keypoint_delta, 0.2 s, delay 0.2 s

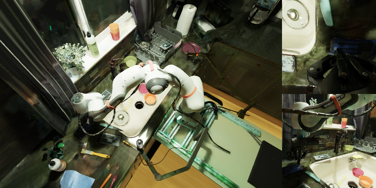R -387 1142 460, -6 100 0, -51 -3 -86, 4. Camera 1182, 0 85 52, 100 0 0

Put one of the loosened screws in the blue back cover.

R483509513501499495504500504
